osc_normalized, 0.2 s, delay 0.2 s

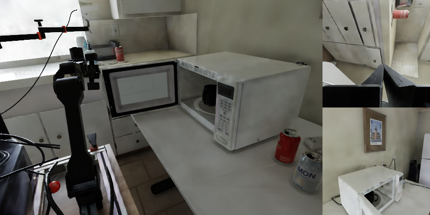R 166 611 278, 55 78 -30, 15 26 95, 0. Camera 56 -463 517, 36 83 -42, 90 -43 -6

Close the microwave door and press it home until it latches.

[0.017, -0.039, -0.003, -0.014, 0.005, -0.010, 1.00]
